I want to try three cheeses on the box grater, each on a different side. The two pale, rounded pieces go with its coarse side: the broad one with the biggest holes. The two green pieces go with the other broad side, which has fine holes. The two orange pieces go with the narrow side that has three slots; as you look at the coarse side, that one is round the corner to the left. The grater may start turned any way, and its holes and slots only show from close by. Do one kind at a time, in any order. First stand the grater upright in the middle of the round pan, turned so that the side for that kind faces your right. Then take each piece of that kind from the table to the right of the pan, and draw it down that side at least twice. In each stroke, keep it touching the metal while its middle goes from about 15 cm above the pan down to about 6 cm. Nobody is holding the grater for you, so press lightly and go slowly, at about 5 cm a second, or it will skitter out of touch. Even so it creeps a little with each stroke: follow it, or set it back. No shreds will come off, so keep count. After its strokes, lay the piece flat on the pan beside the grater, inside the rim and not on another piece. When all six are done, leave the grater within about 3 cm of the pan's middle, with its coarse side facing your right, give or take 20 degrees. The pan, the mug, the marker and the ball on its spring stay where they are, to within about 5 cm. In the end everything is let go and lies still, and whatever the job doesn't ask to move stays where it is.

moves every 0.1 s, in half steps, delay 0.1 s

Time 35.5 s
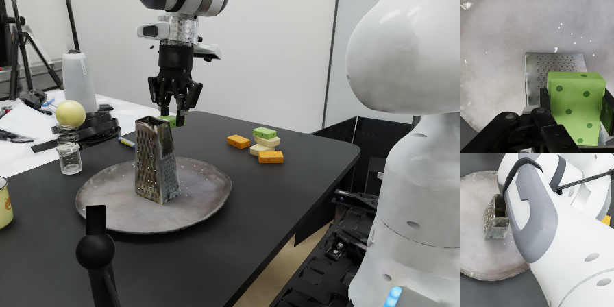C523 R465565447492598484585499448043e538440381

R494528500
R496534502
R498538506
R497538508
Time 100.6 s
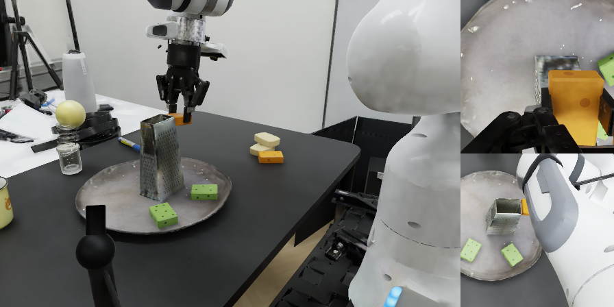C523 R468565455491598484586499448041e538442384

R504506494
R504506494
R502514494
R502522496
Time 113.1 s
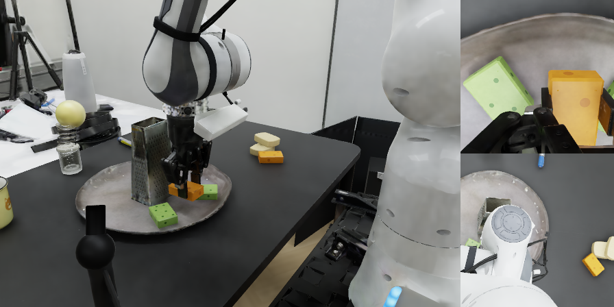C523 R478594417501600499447500415040e529438370

R512548501502512502490
R508542503502510502490
R506530502502510504490
R504516502502510504490
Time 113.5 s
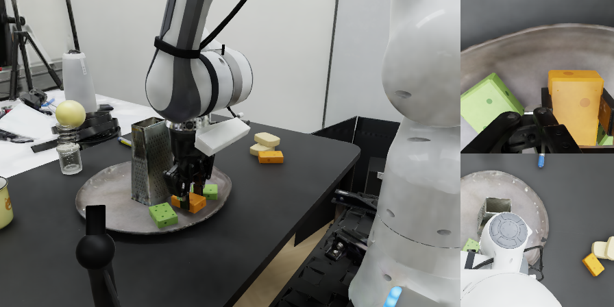C523 R479600416502600499445500417040e525441372

R502508502502508504490
R502502502502508504490
R502502502502508504490
R502502502502508504490
R502502502502506502490
R502502502502506502490
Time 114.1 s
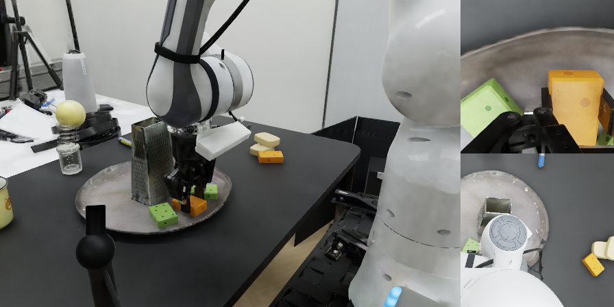C523 R479601416501600499444500417040e524441373

R504502500502506502514
R504502500502504502510
R504502498502504500510
R506500496500502500505
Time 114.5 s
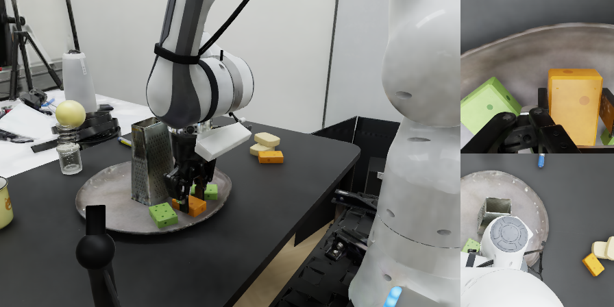C523 R479601417500600500442500418050e524442373

R504500496
R504498498
hold
hold
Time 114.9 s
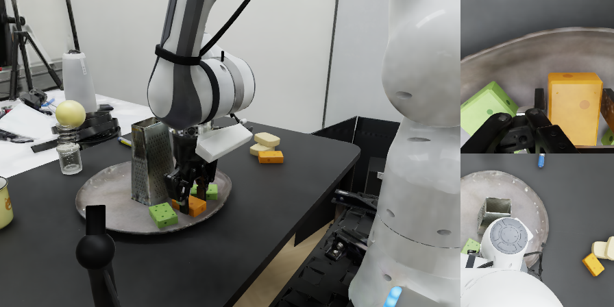C523 R480601417500600500442500419050e525441373

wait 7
R500482498
R502466496
R514438503500492500500
R525416508500486498500
R553422538498458498500
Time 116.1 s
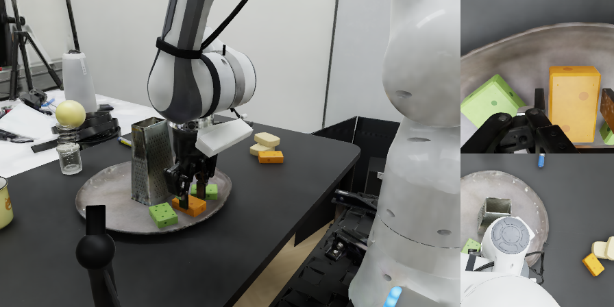C523 R480596418499600500442500418050e528439371

R577434566498434498500
R582458599498416498500
R579478621498408496500
R568490632498416496500
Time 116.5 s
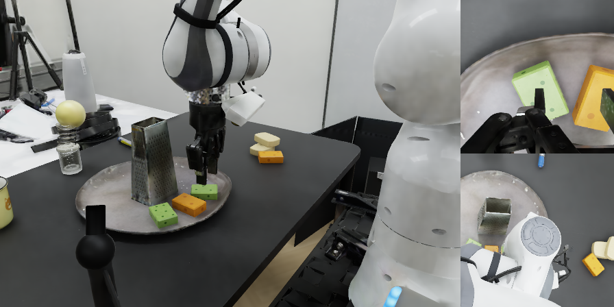C523 R490587429499600501474501403050e537435369

R555496639498426496500
R567500644496450498500
R583504645496470496500
R597506646494484498500
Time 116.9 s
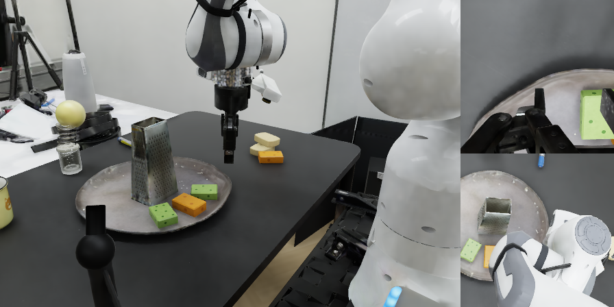C523 R502584449499600502502502400050e541436375

R604506647494490498500
R606504647494494498500
R604504647496494498500
R593520636496494500500
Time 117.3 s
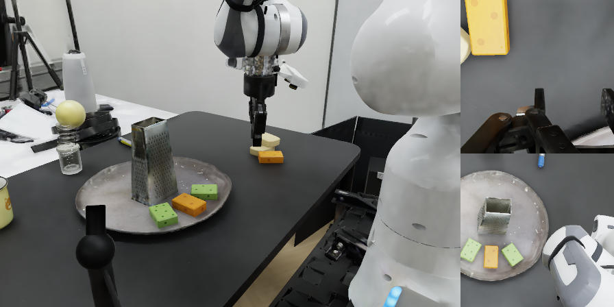C523 R519581469500600502504502400050e544439383

R582536627494496500500
R556554597494496500500
R536566573494496500500
R515566543494494502500
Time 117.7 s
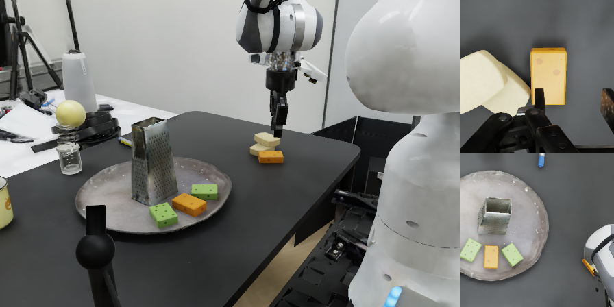C523 R531584483501600502504502400050e546444391

R502562524494494502500
R499544518
R497530518
R496520520
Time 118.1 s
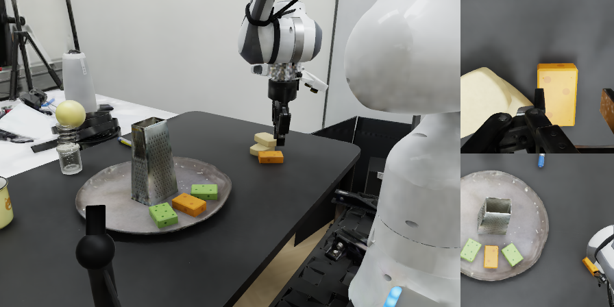C523 R532590483501600500505499400050e545448395

R496514520
R496514520
R497514516
R499514512
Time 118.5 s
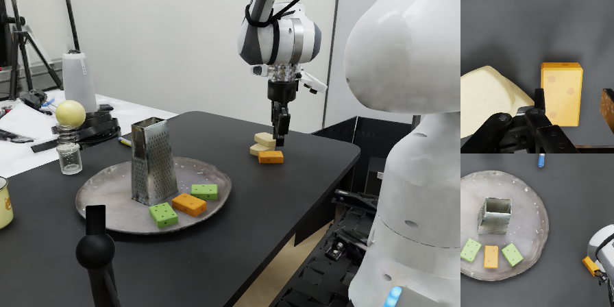C523 R532591485500600500506500400050e545449397

R500510506
R500504502
hold
R498496498
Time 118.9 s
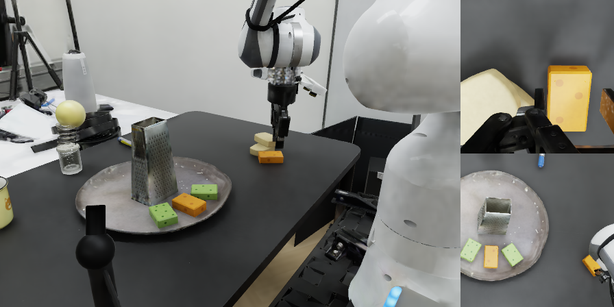C523 R532593486500600499506499400050e545450398

R498494498
R500496496
R500496496
R500496496
R500496496
R500496496
R500496496
R500496496
R500496496
R500496496
R500496496
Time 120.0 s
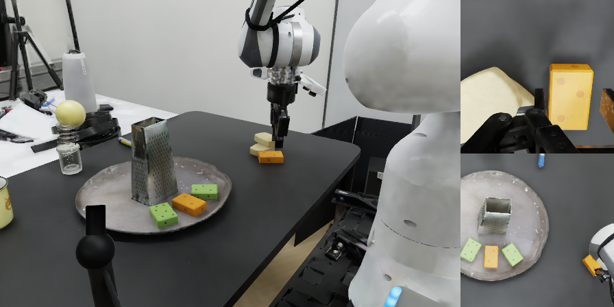C523 R531592486500600500506500400050e545450398

R502498494
R502500494
R502500494
R502500494
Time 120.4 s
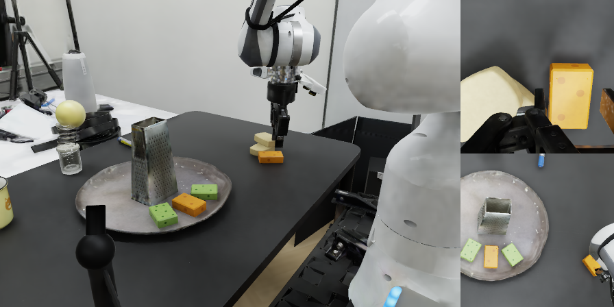C523 R531592486500600500506500400050e545450398

hold
hold
hold
hold
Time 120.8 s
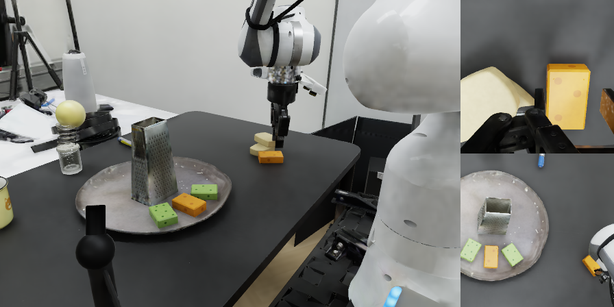C523 R532592485500600499506499400050e545450398

hold
R500500498
R498500496500502500500
R498500496
hold
R498508500
R498518504
R497528508
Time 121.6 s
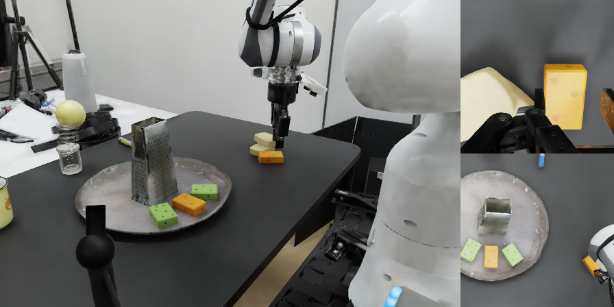C523 R532592484500600499506499400050e545450398

R495536512
R495544514
R495550518
R494552520
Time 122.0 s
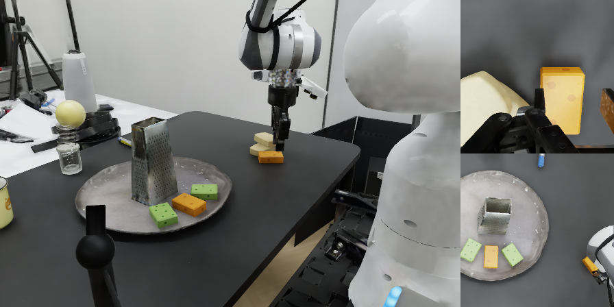C523 R532595484500600498506498400050e545451399

R492552519
R490550521
R490548523
R490538521
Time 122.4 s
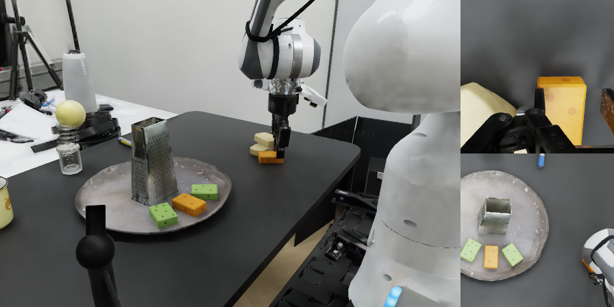C523 R532599484500600499505499400050e545453401

R491536511
R491534507
R492532505
R492532503
R492532503
R492532503
R492532503
R492532503
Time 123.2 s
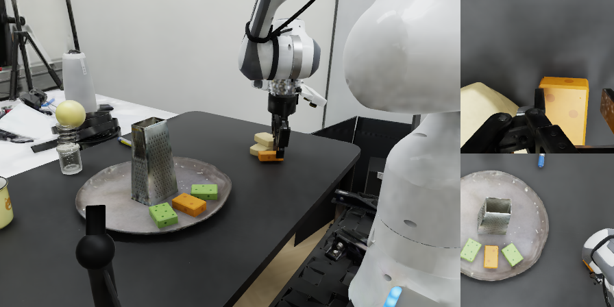C523 R532599484500600500505500400050e545453401

R494530502
R494530502498500500460
R494530502498500500460
R494530500498500500460
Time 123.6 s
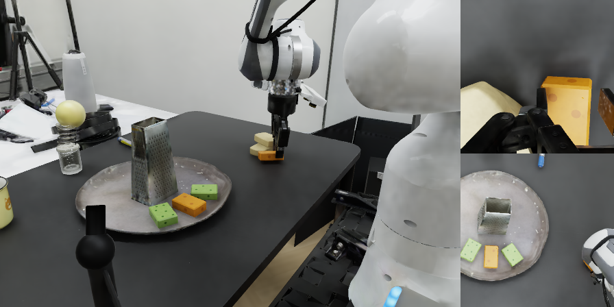C523 R532599485500600501505501400039e545453401

R495534494496500500461
R499534490496502500470e497518516
R499532492496502500480
R499528490496502500489e497514512
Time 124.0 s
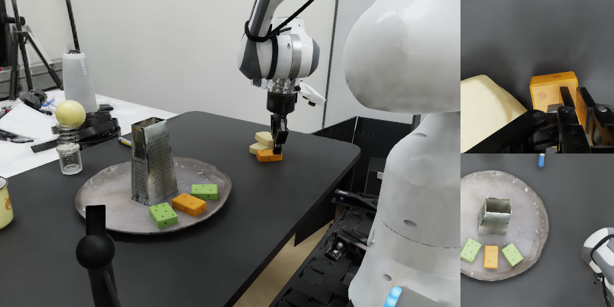C523 R531598485500600501506501400001e545453401

R499526490
R499526490
R499526490
R499526490
R499526490
R499526490
R499526490
R499526490
R499510490
R499494488
R499464486
R499436484
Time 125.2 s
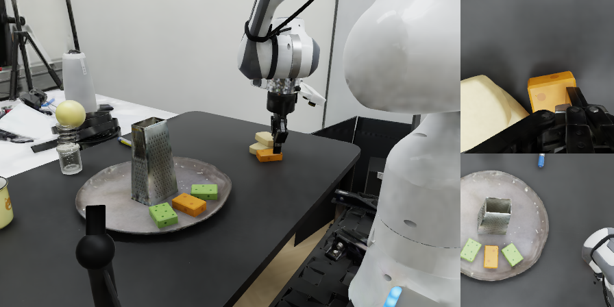C523 R531598485500600501505501400000e545452400

R499416486496498500500
R501408488498496500500
R491398487496480500500
R481392484494464502500
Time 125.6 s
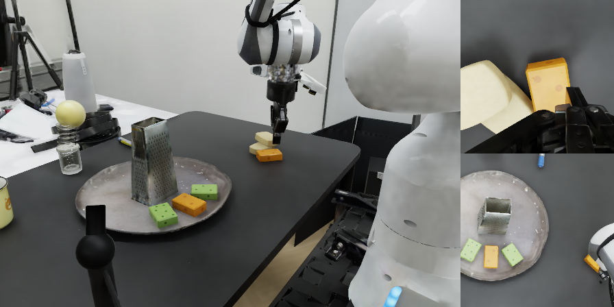C523 R530588484498600499507500400000e546447395

R442400471492446503500
R407408460492436503500
R375426452494432505500
R360442447494430505500
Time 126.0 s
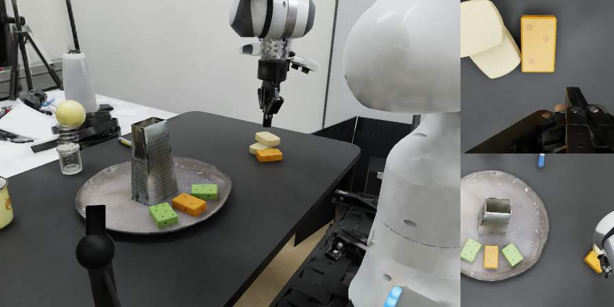C523 R517575479495600495533497406000e546442388

R354452446494428505500
R354454446495428508500
R356454450495430510500
R355454452495432510500
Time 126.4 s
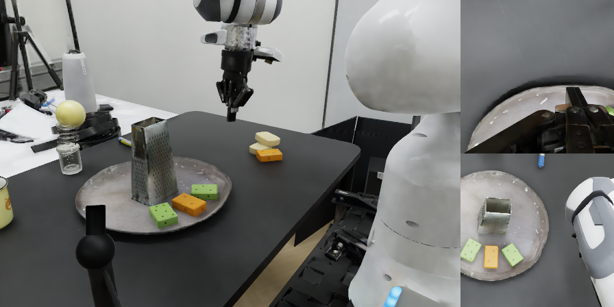C523 R493569468493599490564497423000e542440384

R373458454495438510500
R387464455497446510500
R413476455497464508500
R431484454498478506500
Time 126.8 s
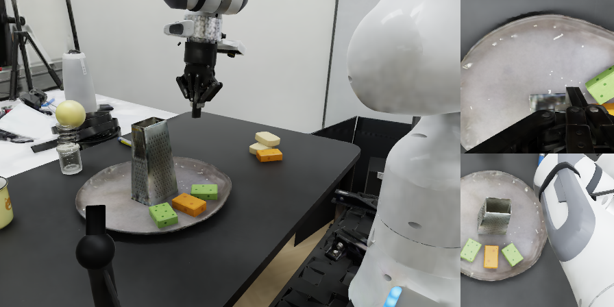C523 R474564459492599487583499444000e539440382

R451490458498488502500
R465492461498494502500
R482492474
R495492486
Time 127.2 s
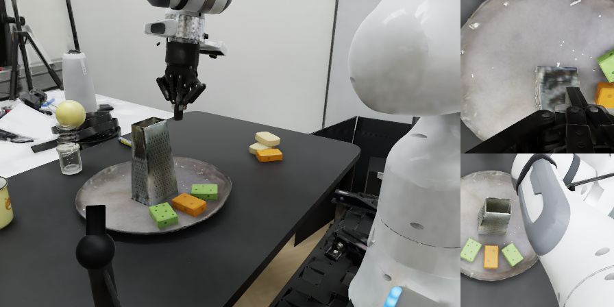C523 R467564453491598485585500448000e537440381

R502490496
R504488498
R504488500
R504488500
R504490498
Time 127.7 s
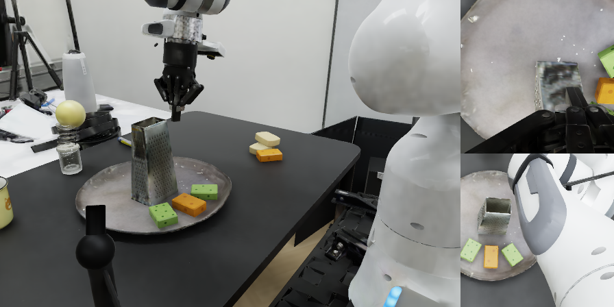C523 R467564452491598485585500448000e537440381

R504494498
R504496498
R504500500
hold
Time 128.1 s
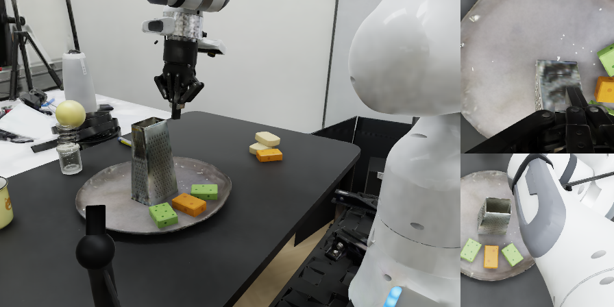C523 R467563452491598485585500448000e538439380

hold
hold
hold
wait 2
R511506509500514496540
